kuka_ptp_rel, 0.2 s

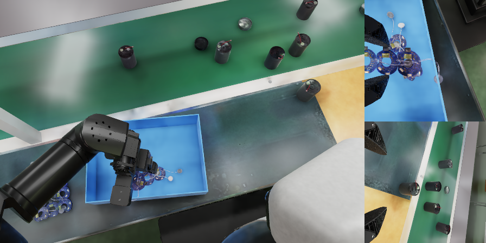R joints 32 -8 -60 -138 -1 44 77, 268 -451 218, 75 30 -59, 36 -93 -2, 92. L joints 100 118 80 -107 -46 -58 -52, 318 256 82, -4 0 -100, 38 93 -2, 53. Camera 139 166 966, 33 -8 -94, -25 -97 0

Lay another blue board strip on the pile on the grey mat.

L: PTP_REL {A1 -2.78, A2 -6.46, A3 0.64, A4 -1.28, A5 7.50, A6 1.45, A7 -4.77}
L: GRIP(37.9)
